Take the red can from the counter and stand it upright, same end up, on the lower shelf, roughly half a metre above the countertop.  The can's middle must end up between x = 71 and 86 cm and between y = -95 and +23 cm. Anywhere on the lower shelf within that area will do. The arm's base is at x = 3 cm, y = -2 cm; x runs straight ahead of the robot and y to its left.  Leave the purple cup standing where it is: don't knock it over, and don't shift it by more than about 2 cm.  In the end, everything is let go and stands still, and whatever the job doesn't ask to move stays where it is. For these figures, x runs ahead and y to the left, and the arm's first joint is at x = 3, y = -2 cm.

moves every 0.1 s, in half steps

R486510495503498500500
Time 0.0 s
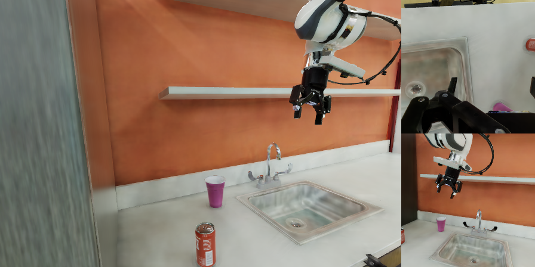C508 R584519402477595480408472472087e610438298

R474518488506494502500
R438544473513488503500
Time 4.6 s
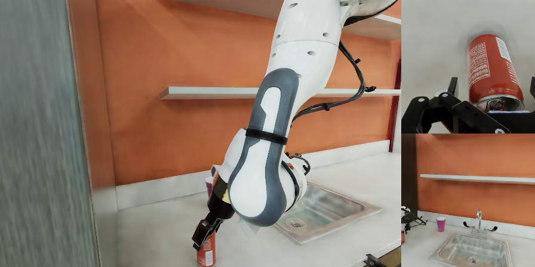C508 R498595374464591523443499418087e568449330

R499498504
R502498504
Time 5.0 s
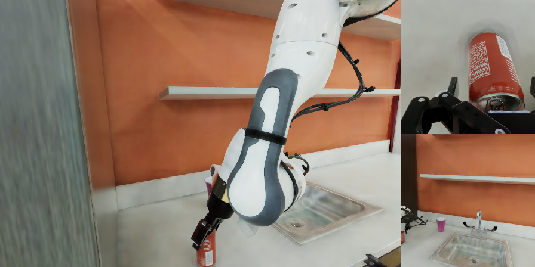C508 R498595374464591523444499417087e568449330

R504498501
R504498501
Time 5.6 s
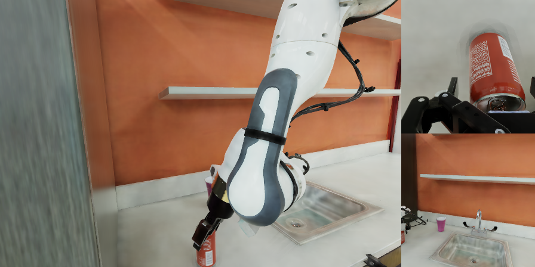C508 R498595374465591523445500417087e568449330

hold
hold
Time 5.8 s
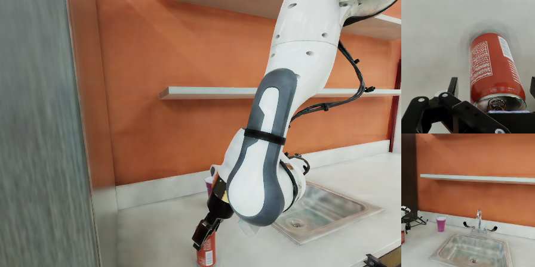C508 R498595374465591523445500417087e568449330

hold
R503498500500500500460
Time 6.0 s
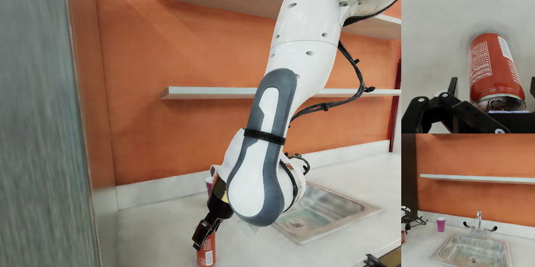C508 R498595374465591523445500417086e568449330

R502498501500500500460
R502498501500500500460
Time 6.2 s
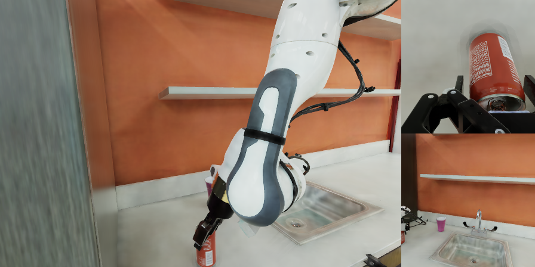C508 R498595374465591523445500417070e568449330

R500496500500500500460
R501496498500500500460
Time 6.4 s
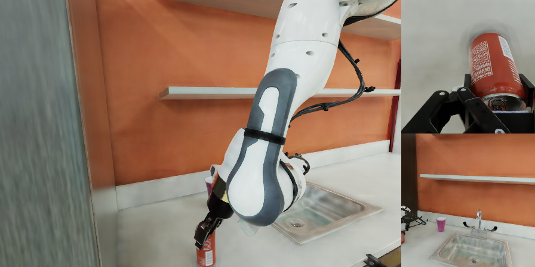C508 R498595375465591523445500417058e568449330

R501498498500500500460
R501498498500500500460
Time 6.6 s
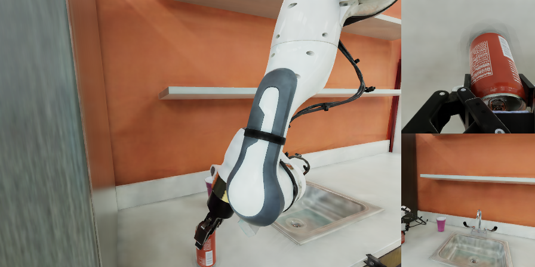C508 R498595375465591523445500417058e568449330

R501498498500500500460
R501482498
R501468498
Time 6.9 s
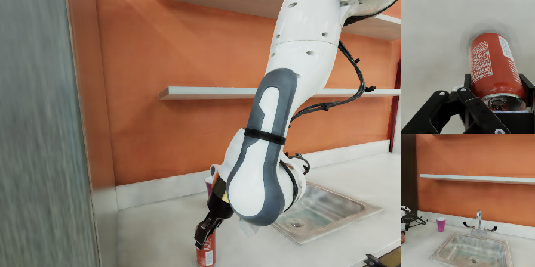C508 R498595375465590524445500417058e569448330

R503424502
R505386504
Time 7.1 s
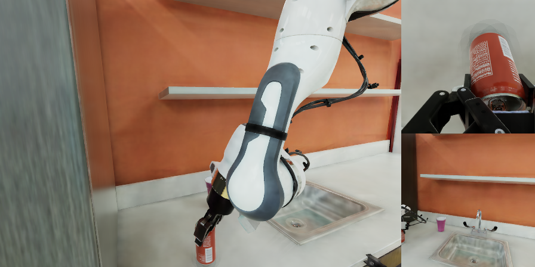C508 R498591375465591523445500417058e571446327

R513344510
R520318513
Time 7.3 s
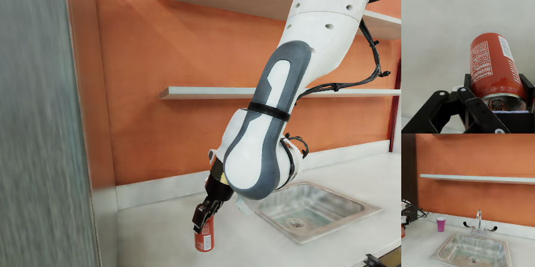C508 R498582376465591523444500417058e578442320

R531306519500504500490
R537304521500508500490
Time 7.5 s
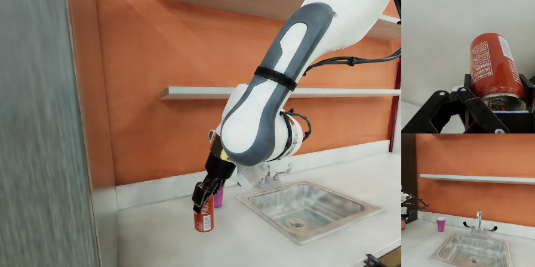C508 R498568378465591523444499417058e588438310

R547310531501514498490
R548314539501518498490
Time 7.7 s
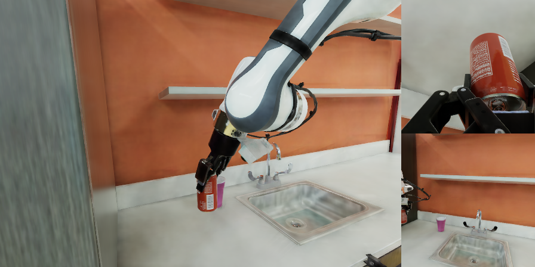C508 R501554380465591523442498419058e597437300

R546318548501520498490
R545322557502520497490
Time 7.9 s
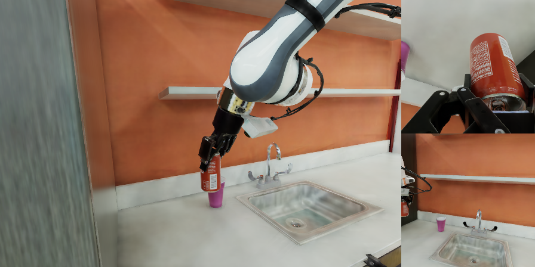C508 R504541382465590524439498421058e604438292

R546324565502522497490
R548328572502522497490
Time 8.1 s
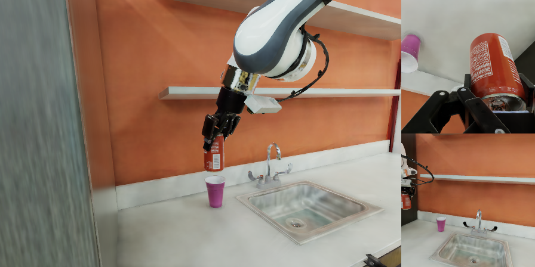C508 R507528385466590526436498423058e608439286

R549330578501524496490
R548332582502524494490
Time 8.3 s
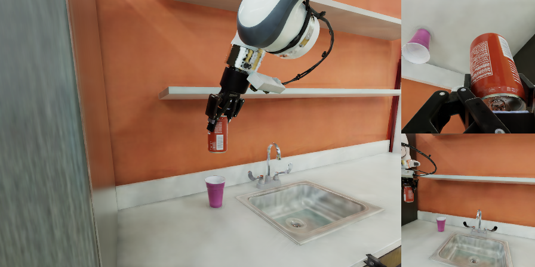C508 R511516389466590527433497426058e610440283

R547332586502524494490
R545332590502524494490
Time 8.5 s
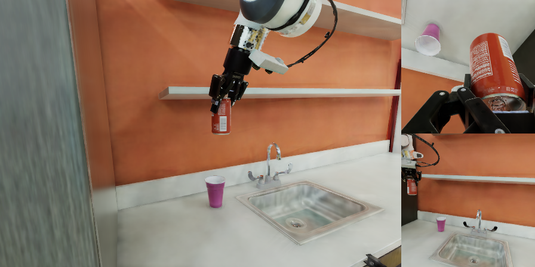C508 R514503394468590529430498429058e610440282

R542334593500524493490
R540334596500526493490
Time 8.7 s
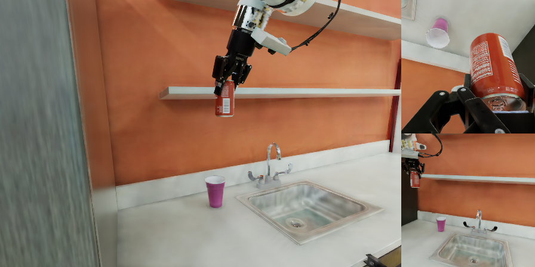C508 R518491398469590531427498432058e610440282

R531342604499526494490
R523352615499524494490
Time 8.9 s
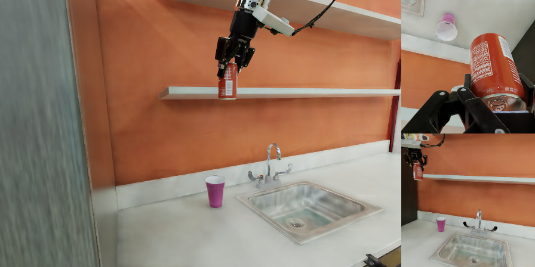C508 R520478402470590532424498435058e608440284

R509374623498524493490
R500394628498522493490
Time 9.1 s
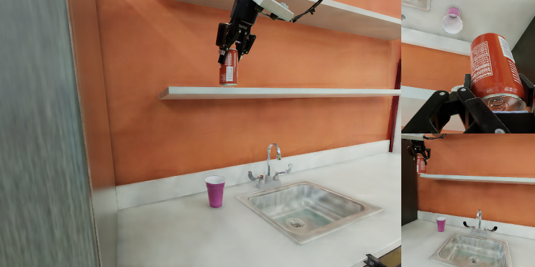C508 R522468407471590533422498438058e606438288

R488418637498522493490
R482434642498520493490
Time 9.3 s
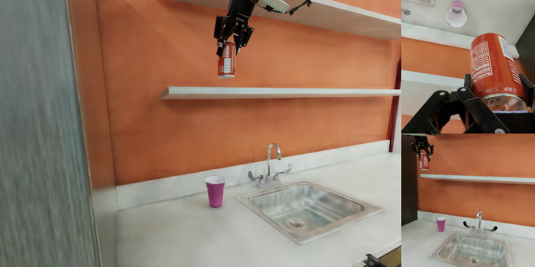C508 R521462413472590534420498440058e603437294

R472450655498522493490
R466462666498522493490
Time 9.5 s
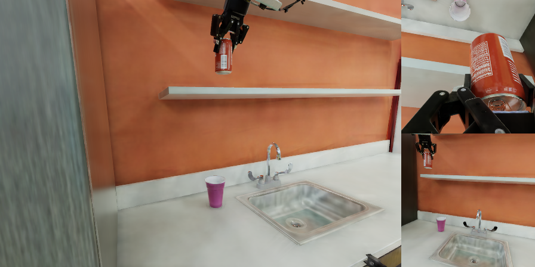C508 R519458421473590534418498442058e599437302

R457478681498520493490
R451492692499516494490
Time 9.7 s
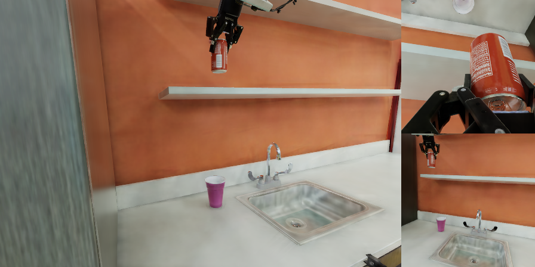C508 R516456430475590535417498444058e594438312

R450510691499514494490
R450526684498512496490
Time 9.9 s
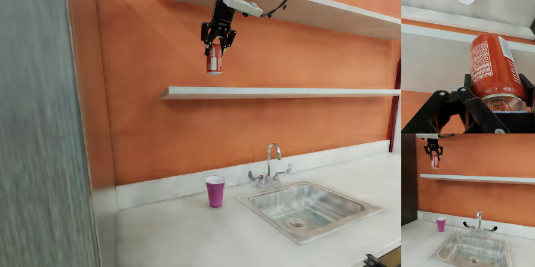C508 R513456441476591535417499445058e588441323

R458538660500512497490
R464544639500510497490
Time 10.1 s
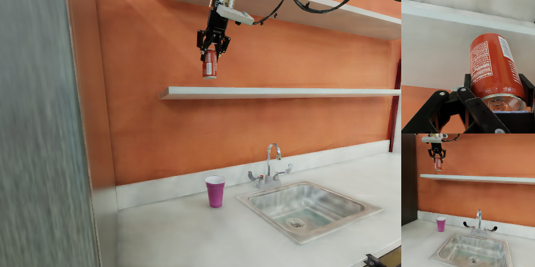C508 R509459450476591534416499445058e584445333

R477538606501510498490
R488532579501510498490
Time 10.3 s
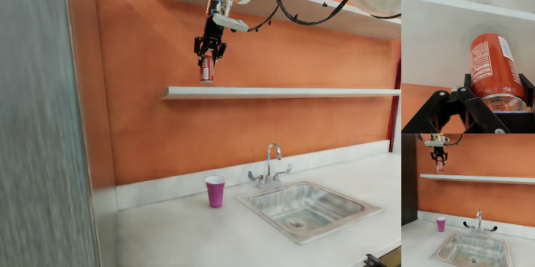C508 R507462456476591534416498445058e581448339

R497520556502510497490
R504512541502510497490
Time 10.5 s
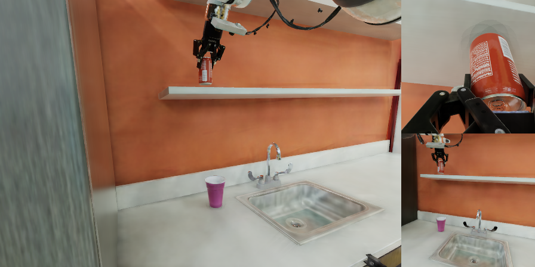C508 R506463458476591534416498445058e580450341

R507508533502510497490
R510510530501510496490
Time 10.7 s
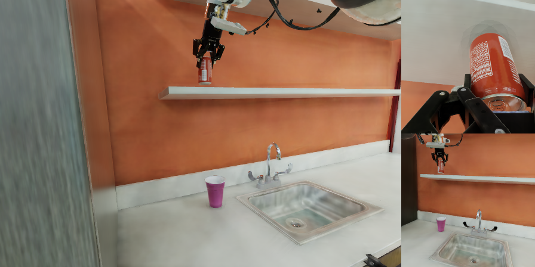C508 R506462458475591534416498445058e579450342

R510512530501510496490
R509514532501510496490
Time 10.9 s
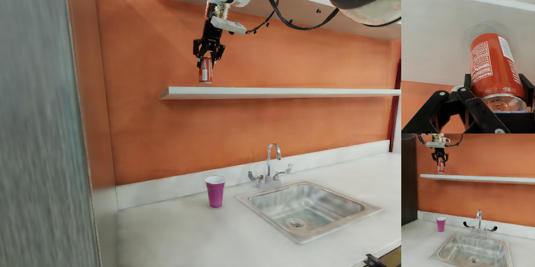C508 R506463459477591535416499446058e579450342

R505514529501508498490
R503510522
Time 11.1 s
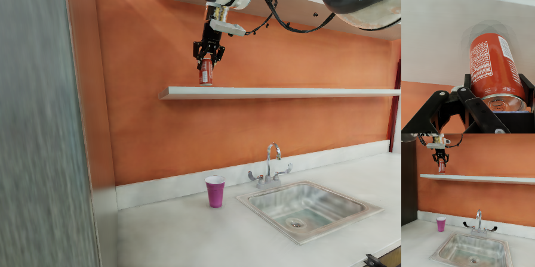C508 R506464461478591535414500448058e578452344

R503502512
R504496505
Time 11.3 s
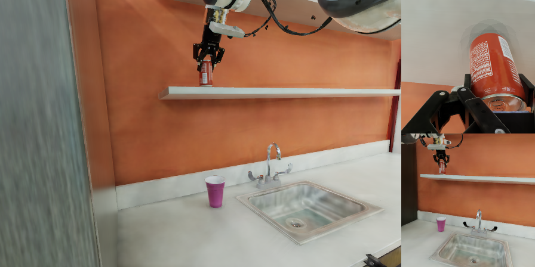C508 R506465462479591535414500449058e578452345

R503492500
R502494497
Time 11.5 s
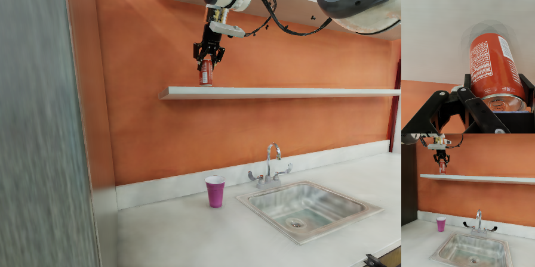C508 R507464463478591536414499449058e578453345

R502498494
R502502494
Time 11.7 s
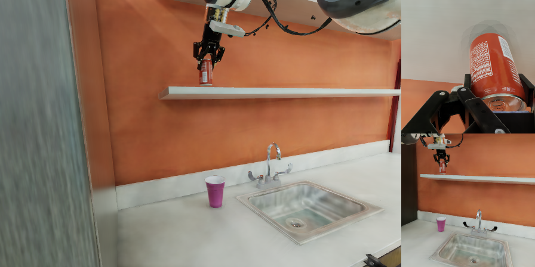C508 R506464463478591536414499449058e578453345

R502504494
R504504495
R504504495
R502502497
R502502497
R502502497
R502502497
R502502497
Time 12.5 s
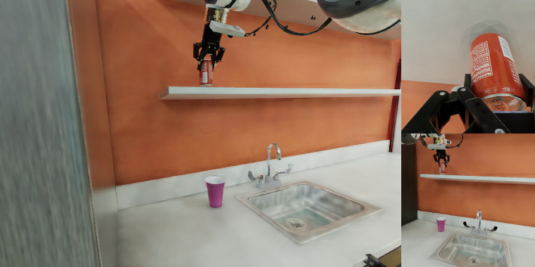C508 R507464462478591535414499449058e578453345

hold
hold
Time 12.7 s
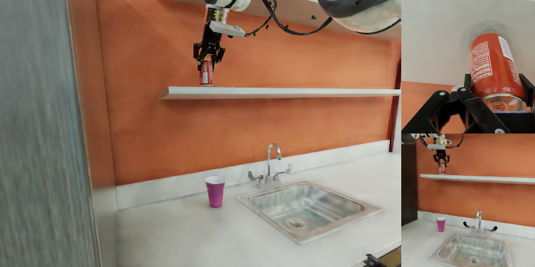C508 R507464462478591535414499449058e578452345

hold
hold
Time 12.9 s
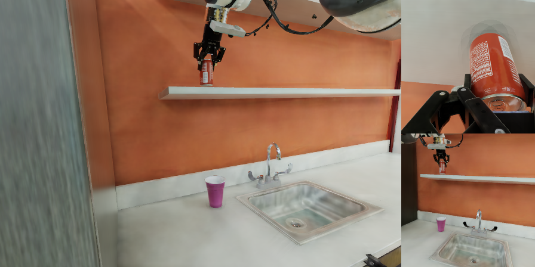C508 R507464462479591535414499449058e578452345

hold
R498506503
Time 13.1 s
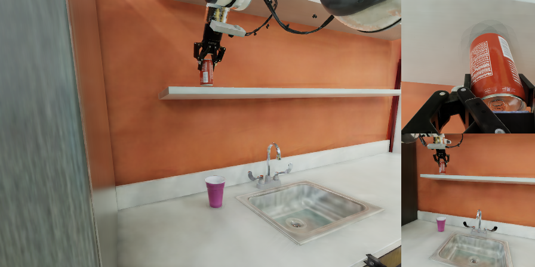C508 R507464462479591535414499449058e579452344

R498512503
R498514503
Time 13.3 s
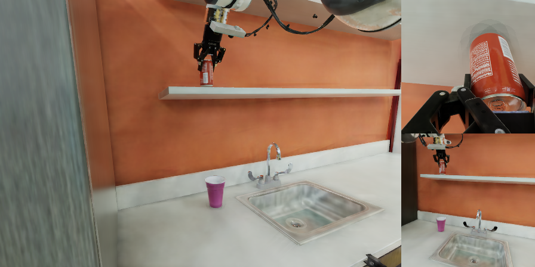C508 R507465462479591535414500449058e579452344

R498516503
R498516503
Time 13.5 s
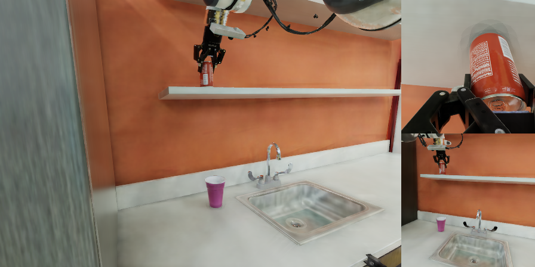C508 R507466462479591535414500449058e579451344

R499514502
R497516500
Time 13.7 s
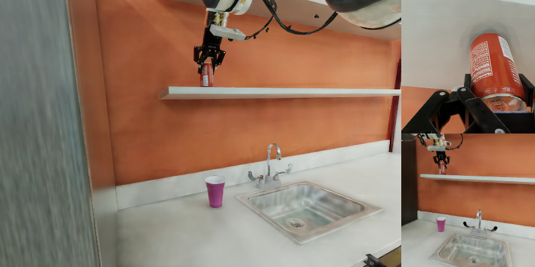C508 R507467462479591535414500449058e579451343

R500500500500500500490
hold
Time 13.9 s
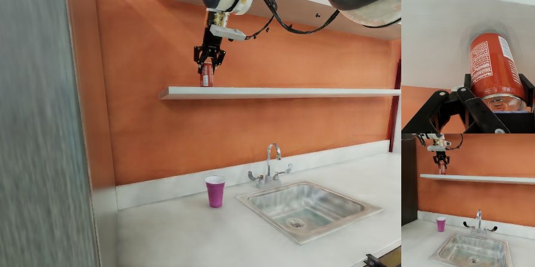C508 R507467462479591536414500449058e580450342

hold
hold
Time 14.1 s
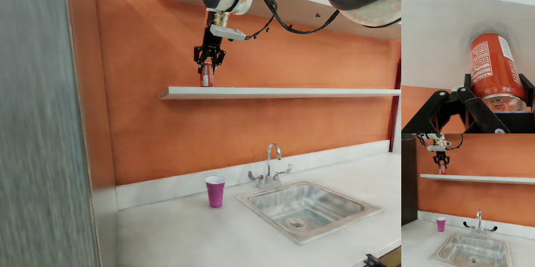C508 R507467462479591536414500449058e580450342

R499500502500500500530
R500500500500500500530
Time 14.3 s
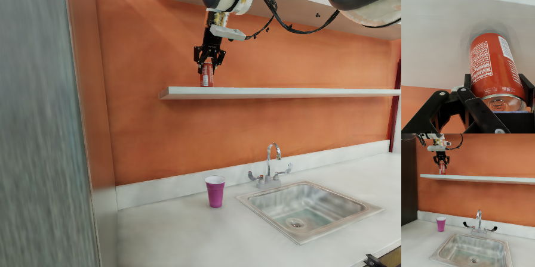C508 R507467462479591536414500449061e580450342

R500500500500500500530
R500502500500500500522
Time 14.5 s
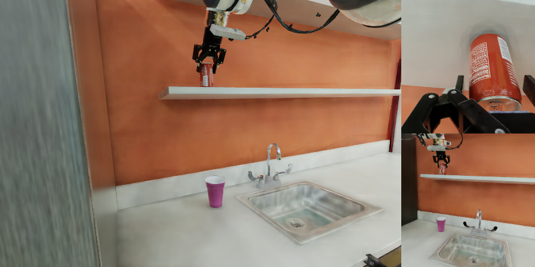C508 R507467462479591536414500449078e580450342

R506496489500500500513
R514490478
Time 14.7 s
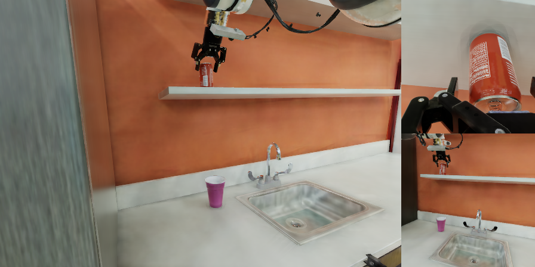C508 R507467462479591536414500449087e580450342

R535476441
R554466406
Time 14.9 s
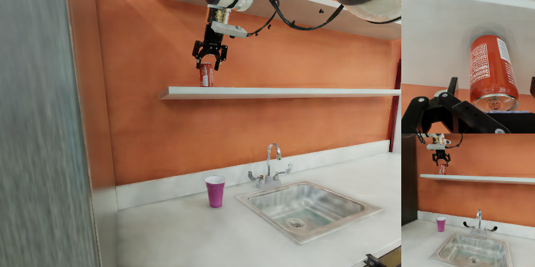C508 R509464459479591537414501449087e581448339

R568468381
R575474366
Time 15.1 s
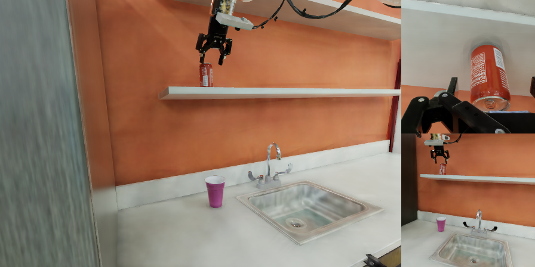C508 R513460452480591537414501450087e585444332

R565490386
R551506410
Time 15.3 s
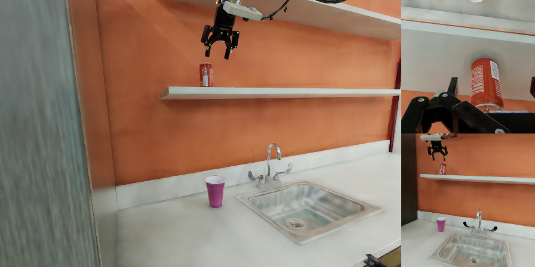C508 R518457443480591536413501450087e589440323

R531518446
R514522475
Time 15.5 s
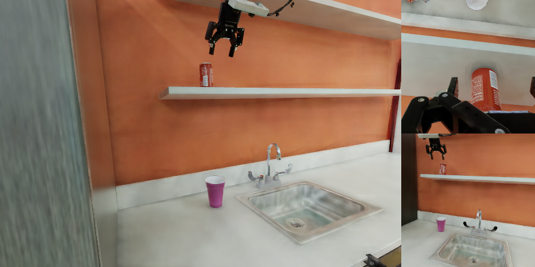C508 R521458439481591536413501451087e592439318

R503520492
R496516502
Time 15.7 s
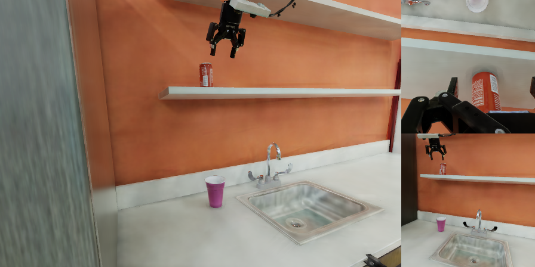C508 R522459438481591536413501451087e592439317

R495510504
R493506502
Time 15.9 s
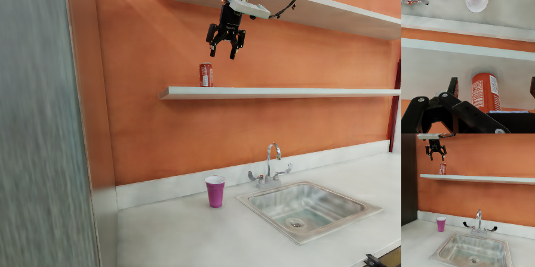C508 R521460438480591536413501450087e592439317

R496502502
hold
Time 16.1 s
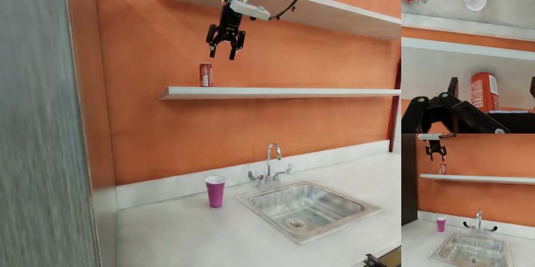C508 R521460439479591536414500449087e593438317

hold
hold
